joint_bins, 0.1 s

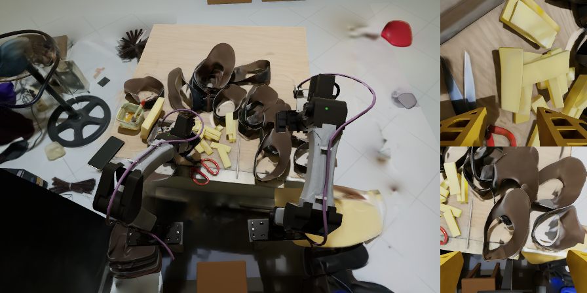R joints -13 77 97 -83 -6 -10, 276 -275 297, 46 1 -89, -2 -100 -2, 93. L joints -24 89 53 -25 -4 -65, 341 90 78, 48 -14 -86, 57 -70 43, 42. Camera -145 -29 963, 47 0 -88, -4 -100 -2

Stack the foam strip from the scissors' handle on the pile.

128 128 128 128 128 128 255 130 134 128 133 131 129 116
